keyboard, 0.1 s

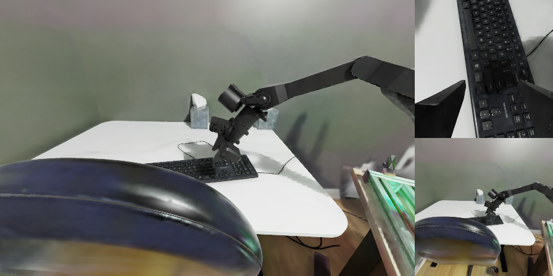R 28 278 449, -57 82 9, 2 -9 100, 61. Camera 388, 0 44 90, 100 0 0

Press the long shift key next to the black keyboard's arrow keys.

> d4 r7 s2 z25
